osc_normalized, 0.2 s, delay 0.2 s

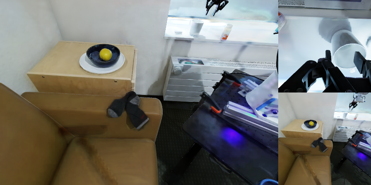R 513 -440 169, 21 -14 -97, 71 70 5, 42. Camera 120 630 427, 47 -51 -72, -69 -72 6

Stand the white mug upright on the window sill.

[-0.002, -0.001, -0.001, 0.000, 0.000, 0.000, 0.01]
